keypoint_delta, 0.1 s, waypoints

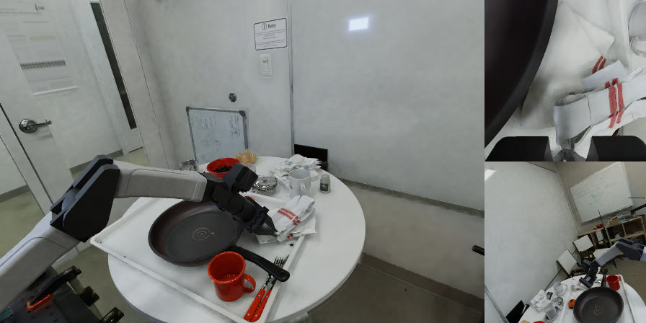R 33 486 534, 50 80 32, 69 -60 41, 8. Camera 550, -5 43 90, 99 12 0

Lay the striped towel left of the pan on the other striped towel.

R498502500507495504496504497
